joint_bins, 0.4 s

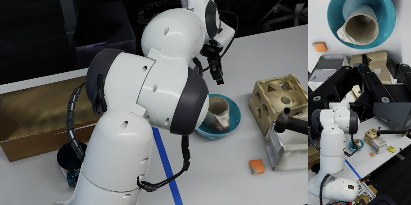R joints -48 30 11 -93 -31 119 86, 482 -487 211, -22 -28 -94, 93 -35 -11, 36. Camera -249 -48 1129, 59 -18 -79, -29 -96 0

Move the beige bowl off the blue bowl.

128 128 128 128 128 128 128 104
